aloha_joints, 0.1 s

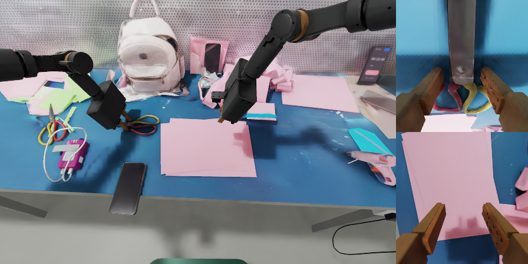R joints 36 90 128 59 -28 44 -53, 603 -67 151, 5 31 -95, 99 -15 1, 34. L joints -34 70 41 -66 -134 54 -115, 670 278 16, 0 -29 -96, 100 -2 0, 35. Base. Head 0 57. Camera 237 1 587, 57 1 -82, 1 -100 0
[-0.594, 1.220, 0.710, -1.147, -2.346, 0.943, -2.004, 0.49, 0.626, 1.570, 2.232, 1.036, -0.495, 0.771, -0.932, 0.47, 0.000, 0.000, 0.000, 0.000, 0.999]

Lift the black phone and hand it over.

[-0.605, 1.220, 0.707, -1.155, -2.346, 0.955, -2.005, 0.51, 0.660, 1.547, 2.202, 1.136, -0.465, 0.650, -0.803, 0.47, 0.000, 0.000, 0.001, 0.001, 0.999]
